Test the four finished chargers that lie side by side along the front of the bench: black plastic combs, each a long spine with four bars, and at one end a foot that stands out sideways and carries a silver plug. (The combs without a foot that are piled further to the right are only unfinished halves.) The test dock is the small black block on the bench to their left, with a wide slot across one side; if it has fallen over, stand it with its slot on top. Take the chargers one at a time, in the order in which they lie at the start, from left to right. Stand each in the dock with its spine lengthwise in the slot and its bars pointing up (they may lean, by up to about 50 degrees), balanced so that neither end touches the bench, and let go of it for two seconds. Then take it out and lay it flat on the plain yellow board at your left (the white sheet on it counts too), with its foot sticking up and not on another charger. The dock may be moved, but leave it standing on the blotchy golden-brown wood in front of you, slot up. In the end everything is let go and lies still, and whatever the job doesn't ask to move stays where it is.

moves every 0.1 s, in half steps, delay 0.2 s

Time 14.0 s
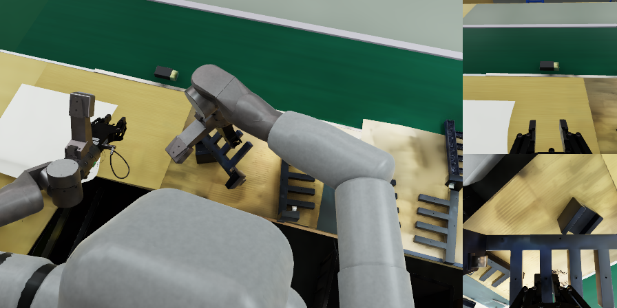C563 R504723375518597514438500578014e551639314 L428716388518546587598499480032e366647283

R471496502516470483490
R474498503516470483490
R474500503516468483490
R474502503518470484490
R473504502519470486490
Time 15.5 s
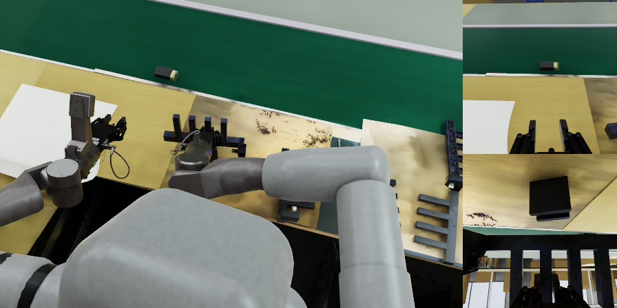C563 R488721384505562579400500507014e553642313 L428716388518546587598499480032e366647283

R493506504513486500490e523532493
R491516498511486501490
R489516497511486501490
R498510499504492501490
R501504498e512514497
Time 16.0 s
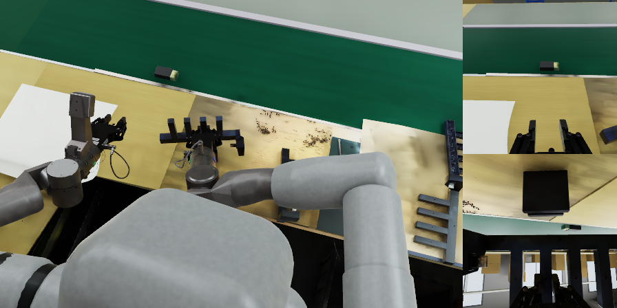C563 R485722385493551586400500492014e556646312 L428716388518546587598499480032e366647283

Re509514495
hold
hold
hold
hold
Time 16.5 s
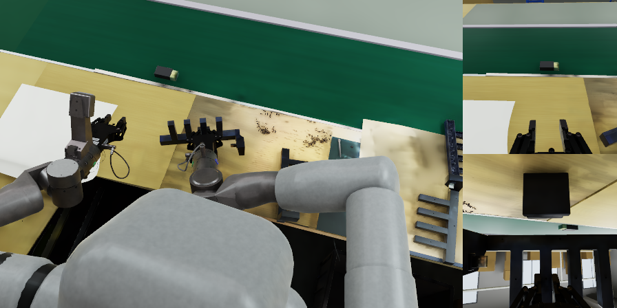C563 R485723385491550586401500490014e558648312 L428716388518546587598499480032e366647283

R498514492505496503490
R496528487507494504490
R502554479
R503560480e505560482
R499550484e506560479
R504544484
R504522493
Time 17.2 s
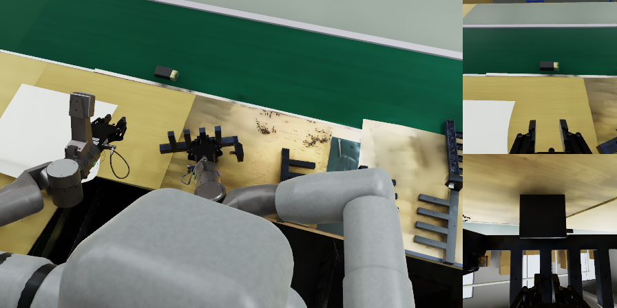C563 R484731382487546588401499486014e558655310 L428716388518546587598499480032e366647283

R501508498
R500500500500500500518
R500500500500500500518
R500500500500500500515
hold
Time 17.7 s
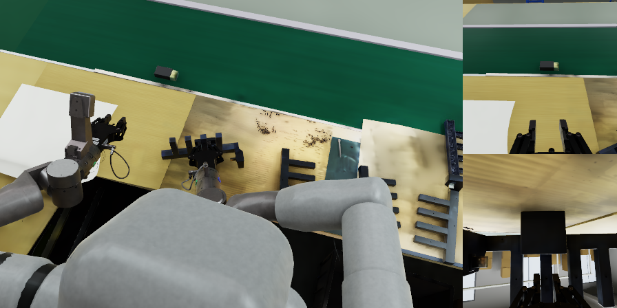C563 R485735381488547587401499487022e559659308 L428716388518546587598499480032e366647283

hold
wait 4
R503478480
R505456461
R501456468e532494497
R528472475496506499500e541502490
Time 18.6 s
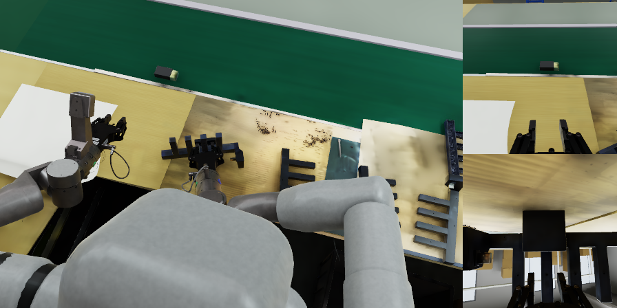C563 R485733378489548587401499488031e560659308 L428716388518546587598499480032e366647283

R559490472487514500500
R566490470484516501500
R544488485491510498500
R545492491492510500500
R561500486485514500500
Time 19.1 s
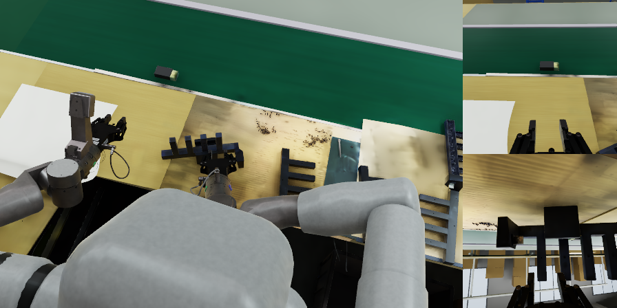C563 R495728370496554584400499496031e570656306 L428716388518546587598499480032e366647283

R576502488484518501500
R550498494490512501500
R552498493490514501500
R561502488485516500500
R574502489484518501500e537466491
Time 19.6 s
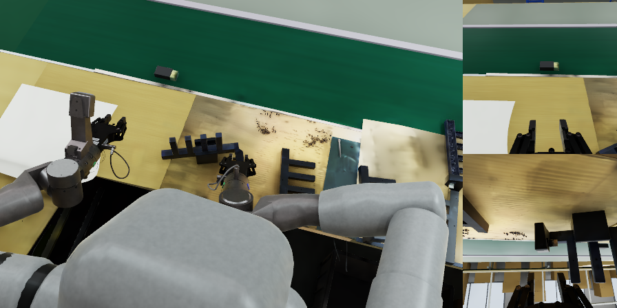C563 R509728367505563577400499508031e578654304 L428716388518546587598499480032e366647283

R550498494490512501500e520464498
R549496496490514503500
R561504488483520505500
R558502493485520504500
R555500494483520505500e519468494 L526500490502494499500
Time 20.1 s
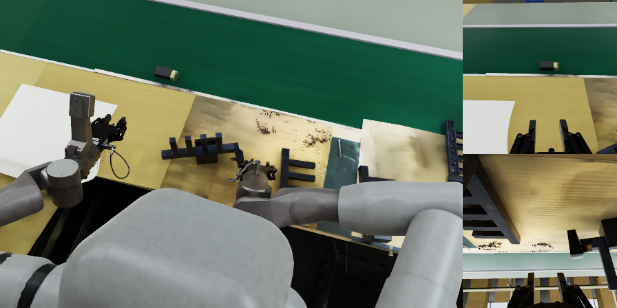C563 R524730363514574566402499522031e585648302 L428716388518546587598499480032e366648282

R557504490479524506500e518462497 L555500480504488501500
R545494504488518503500 L555500482503492495500
R532498503491514505500 L556498484503492495500
R530502497488516508500 L557498481506488498500
R535504498485520506500e506470500 L580502473505488494500
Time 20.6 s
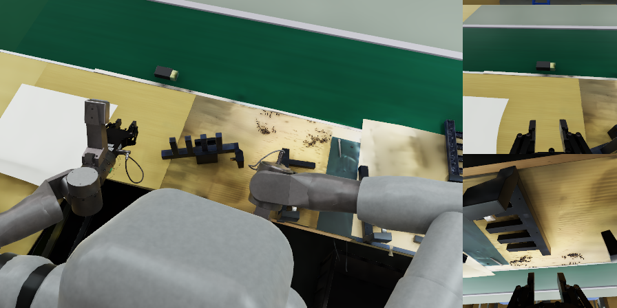C563 R536732360520584551408499539031e591643299 L436716385511545589599501487032e370662279

R521502500491514505500e496464507 L551502483503492495500
R521494506493512504500 L553502482503494497500
R522500498488514508500 L557500481504488501500
R529502500488518508500 L576508474503488497500
R519502501493512504500e499476502 L549504484503494497500
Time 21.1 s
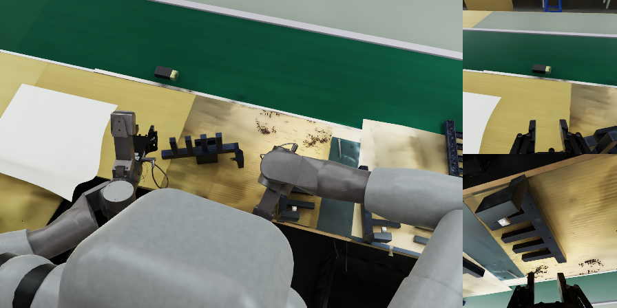C563 R542734359521590537414499551031e592639299 L449716380502540592600501497032e382681277

R516504499492514507500e497472505 L549508484501494498500e566554475
R519500501490516507500 L557506481502488501500e590566465
R524500503488518510500 L571516471501486498500
R517500501492512507500 L547512482501494498500
R515502500492514507500e500486500 L549514488499496498500e570530469
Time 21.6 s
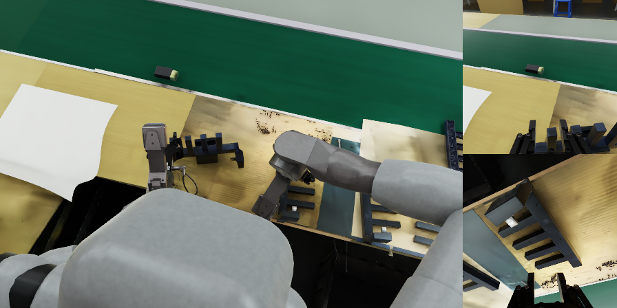C563 R547735357518595525422498563031e593636298 L463716375494536593600501507032e401696273

R511506495488516510500e500484500 L553514489502492501500e588534460
R516500504492514509500 L557526481499492498500
R513500502494512508500 L546524485500494500500
R509500502497506505500 L527512494e547508470
R506502500497506505500e497486503 L522514498e546506464
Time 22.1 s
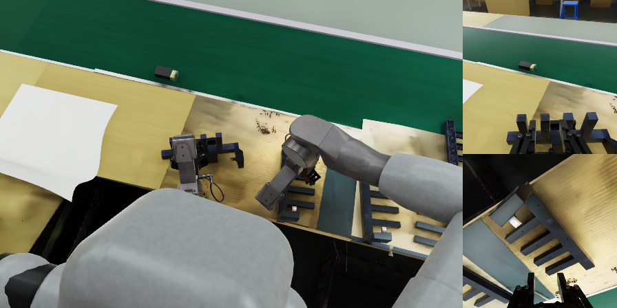C563 R551736357513598515431499572031e594635298 L476719371488534593599500513032e418704268

R506504498493510506500e497484503 L515524496
R509500504495508504500 L518522497
R505500503497506505500 L516514497
R504500501497506505500 L514510498e527502484
R504502501497506503500 L512510499e528500481
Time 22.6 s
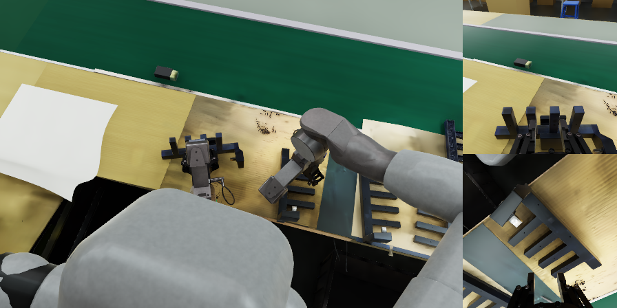C563 R552737356509599510436498577031e595634297 L482722371487534593599500513032e427705263

R504502499497506503500e495488504 L510516497
R502502499497506503500e495486504 L508514500
R505498503499504502500 L510510499
R501496504 L506506500
L504504499
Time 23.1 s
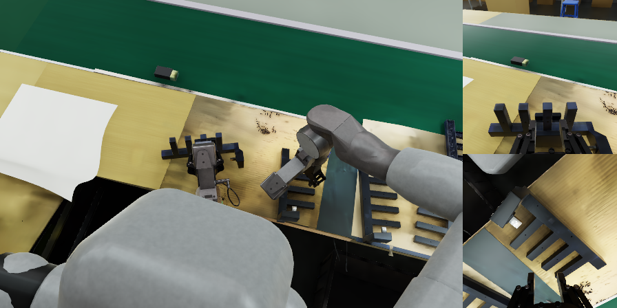C563 R553738356506600506441498581031e595633297 L485723371487534593599500513032e431705262

hold
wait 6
R504502499495506506500 L495528512
R506504498493514510500 L492556523501500502500
R508506498494512508500 L489548520
R509510495491516511500 L491540526
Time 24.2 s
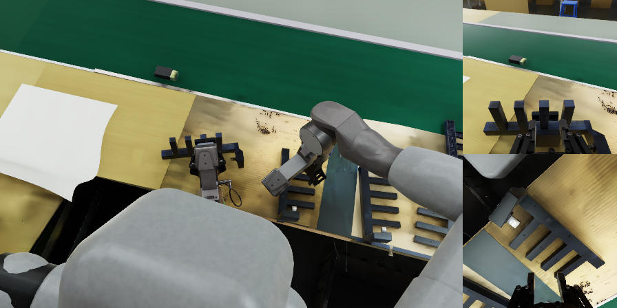C563 R553737356503600505443498582031e595633297 L485727372488533593599500513032e432706262

R509512495489522518500 L490542538
R516512497490526522500 L489536541
R515512494490528522500 L490520536
R515514496490528524500e514514485 L494506523499500502475
R513514496490528524500e514514485 L496502507499500502475
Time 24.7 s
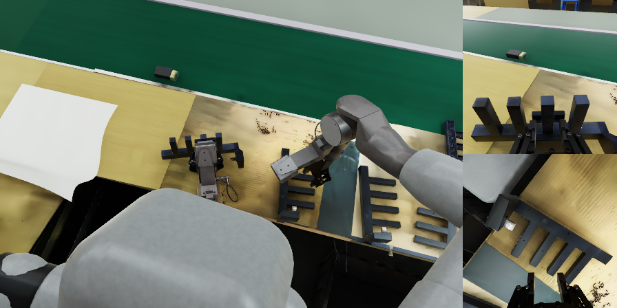C563 R555739355486599497462498592031e598637294 L483737380487534593599501513032e432706267

R519514494492528521500 L498500501500500500485e491500513
R515514494492526523500 L498500501500500500494e489500514
R513512494494524523500 L498470509500500500494
R513512496498524521500 L498442515500500500494
R509510495498516513500 L498444515
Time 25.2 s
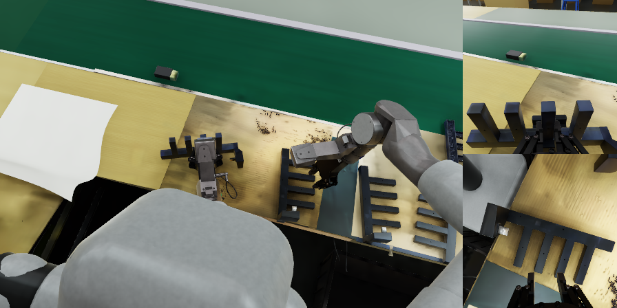C563 R558740355466594496483498598031e602641289 L483737381487534593599502513014e431706270

R508510493497514511500 L476456517493510498490
R503508497498516515500 L451462518482520497490
R509510495499512511500 L455462517491512498490
R507508494498508509500 L454478513489516499490
R503506497499510511500 L448498509479526500490
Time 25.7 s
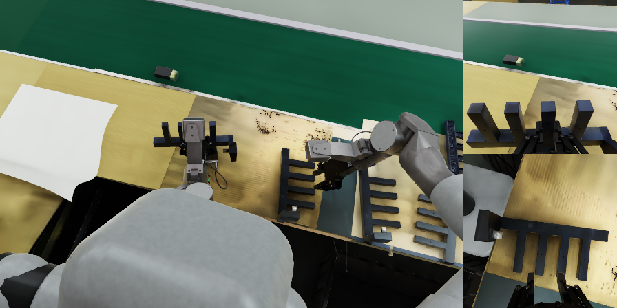C563 R559742355453588501498498600031e605644285 L478727385495541591600502505014e423705271

R507508496498512509500 L422488517478526502490
R505508494500510506500 L427488515478526502490
R503506495500506506500 L426486517481526506490
R501506496499504504500 L426488517479528508490
R503506497499504504500 L426488519479528508490
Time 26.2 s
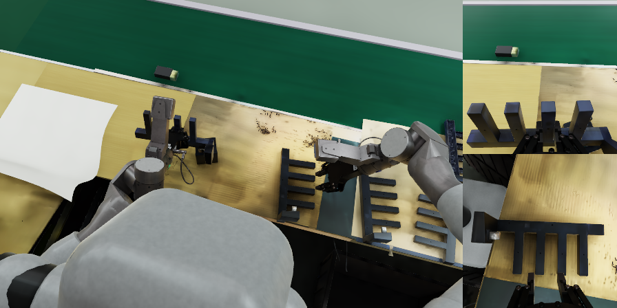C563 R560742354447585505506498600031e607646282 L465727387515559579598500481014e405699274

R501504496 L425486522480528510490
R503504495 L423492520481528512490
R499504496499502502500 L421494523481526514490
R499504496 L423496520480526516490e425386564
R501504498 L425498520480528516490e437380564
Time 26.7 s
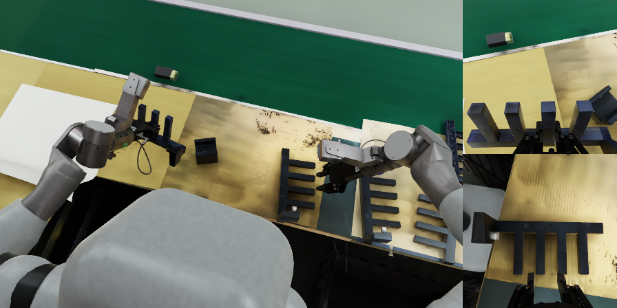C563 R561743354445583506508498600031e608647281 L449727389530575558589500454014e386683284

L421500521482528518490
L421504521482526518490
L425504520483528520490
L425502520483528520490
L428502519485526519490
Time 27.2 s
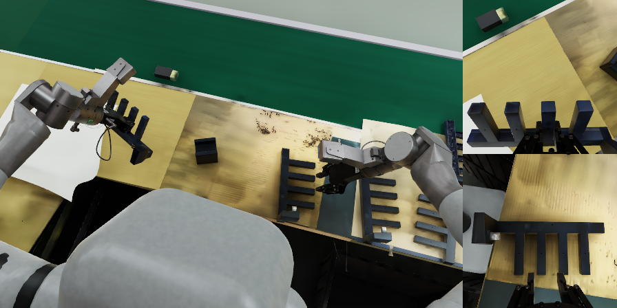C563 R561743354444583506509498600031e608648281 L432729392531589534573500432014e375661298

L429504521487526518490
L430508518487526520490
L430510518487526520490
L432510518487528520490
L432510518488528522490
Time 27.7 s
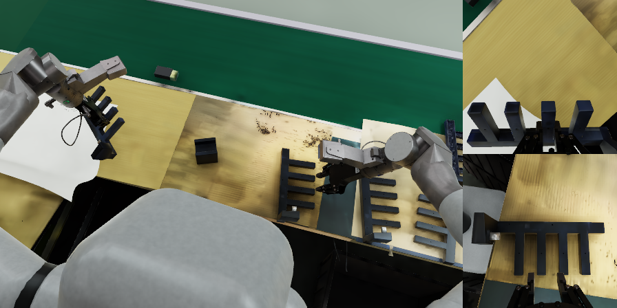C563 R561743354444583506509498600031e608648281 L415732395520597514553501415014e378653309

L432512518490526524490
L434514517492526523490e525480536
L434518515492528523490e524480533
L427516515495528524490
L429518514497528524490
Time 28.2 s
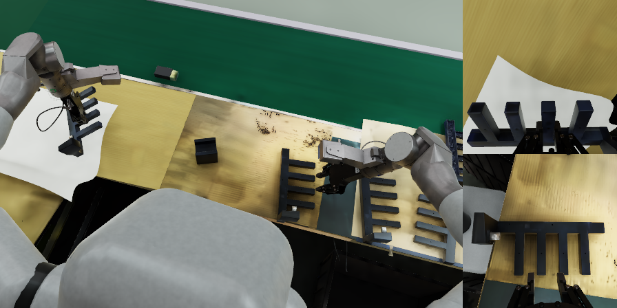C563 R561743354444583506509498600031e608648281 L398737399501600501528500404014e385651318

L431520512497528524490
L437518512496524522490
L446514509499520519490
L457512508501518516490e505488509
L474508503500510508490e502486508
